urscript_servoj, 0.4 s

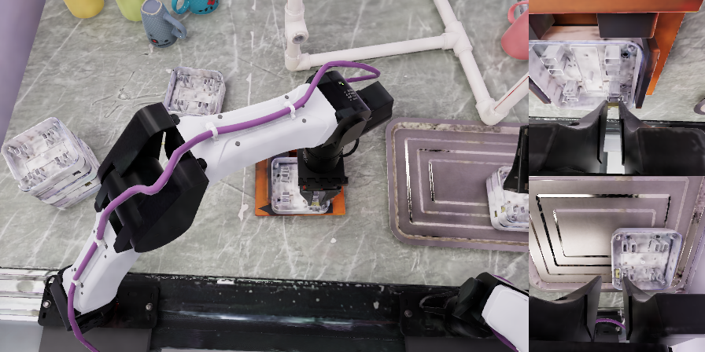R joints -25 68 47 -49 -8 -22, 208 -393 105, 37 -3 -93, -4 -100 1, 30. L joints -57 131 108 -69 2 -58, 196 -65 45, -4 1 -100, 2 -100 -1, 16. Camera -2 7 706, 34 3 -94, 3 -100 -2
servoj([-0.4435, 1.1899, 0.8279, -0.8594, -0.1348, -0.3848]) # right
rq_move(165) # right
servoj([-0.9909, 2.2943, 1.8857, -1.2041, 0.0352, -1.0181]) # left
rq_move(208) # left

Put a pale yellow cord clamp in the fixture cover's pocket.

servoj([-1.0007, 2.2933, 1.8499, -1.1655, 0.0322, -1.0267]) # left
rq_move(228) # left
